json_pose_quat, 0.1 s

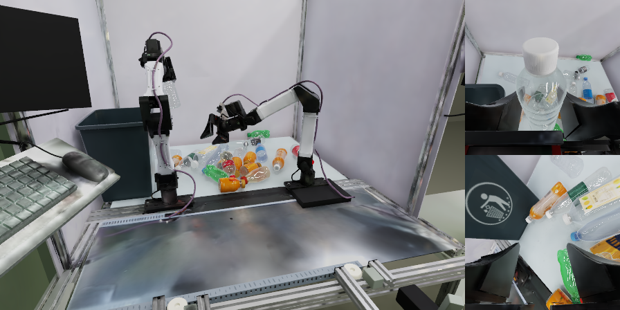R 228 106 206, 58 73 -37, 49 -67 -55, 83. L 322 276 470, 95 -16 -26, -10 -97 23, 56. Camera -994 251 608, 91 -19 -37, -22 -98 -2
{"right": {"position": [0.228, 0.106, 0.206], "rotation": [0.389, -0.822, -0.107, -0.403], "gripper": 0.083}, "left": {"position": [0.322, 0.276, 0.470], "rotation": [0.124, 0.793, 0.029, 0.596], "gripper": 0.056}}

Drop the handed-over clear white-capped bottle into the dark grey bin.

{"right": {"position": [0.217, 0.085, 0.189], "rotation": [0.294, -0.885, -0.065, -0.354], "gripper": 0.082}, "left": {"position": [0.302, 0.310, 0.502], "rotation": [0.057, 0.767, 0.036, 0.638], "gripper": 0.016}}
